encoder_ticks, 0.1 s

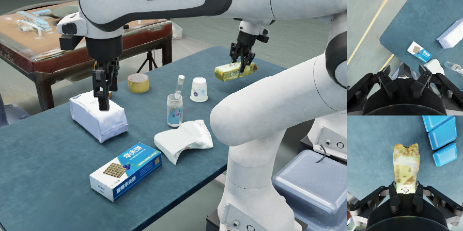R joints 3 9 -18 -139 32 145 19, 481 -347 98, 10 24 -97, -96 28 -3, 49. L joints -2 -51 34 -145 26 99 -70, 251 475 350, 2 0 -100, 66 -76 1, 85. Camera -386 902 758, 61 -60 -52, -71 -71 0
2079,2154,1847,465,2417,3703,2267,49,2020,1462,2432,393,2343,3178,1256,85

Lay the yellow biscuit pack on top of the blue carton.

2087,2130,1838,454,2390,3681,2301,9,2022,1472,2434,407,2343,3164,1262,85
